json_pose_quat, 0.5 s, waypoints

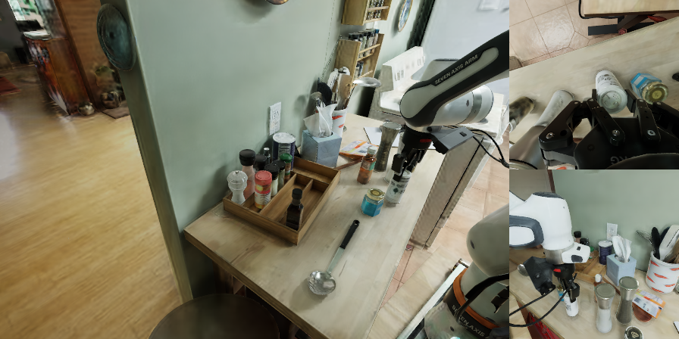R 312 -244 113, 0 -1 -100, 5 100 -1, 51. Camera 40 527 592, 67 -48 -56, -58 -81 0
{"arm": {"position": [0.312, -0.244, 0.113], "rotation": [0.002, 0.026, 1.000, -0.006], "gripper": 0.051}}

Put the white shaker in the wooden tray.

{"arm": {"position": [0.311, -0.243, 0.140], "rotation": [0.000, 0.021, 1.000, -0.002], "gripper": 0.011}}
